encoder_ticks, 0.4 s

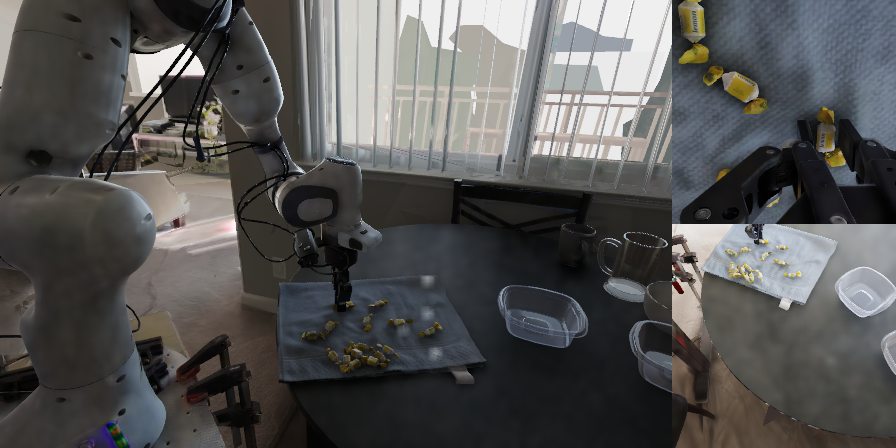R joints 41 29 -24 -135 34 159 13, 482 110 29, 0 0 -100, 41 91 0, 27. Camera 55 -508 557, 51 76 -40, 83 -55 0
2517,2373,1780,509,2430,3853,2202,27

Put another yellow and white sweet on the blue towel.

2588,2213,1666,338,2354,3876,2217,37
